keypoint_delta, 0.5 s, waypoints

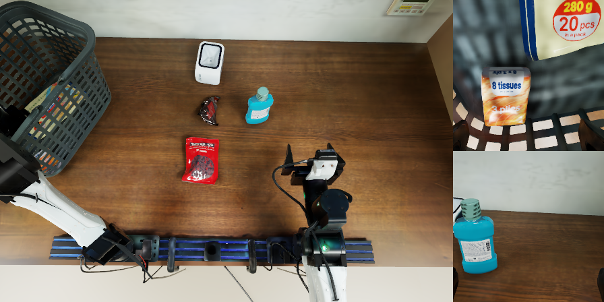R 221 660 269, 0 9 100, 100 -4 0, 96. L -541 719 314, 12 99 -5, 60 -3 80, 77. Camera 843, 1 93 37, 100 -1 0

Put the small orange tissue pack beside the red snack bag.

R500500500500500500500500500 L495528492506500482514495488
